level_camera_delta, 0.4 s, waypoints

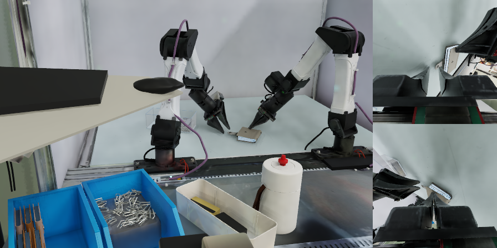R 263 502 1345, -63 76 18, 70 65 -28, 0. L 155 509 1343, 68 73 7, 71 -65 -28, 23. Camera 534, 0 35 94, 100 0 0

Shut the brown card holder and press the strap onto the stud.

R510520489495500495500 L503502494497500497499
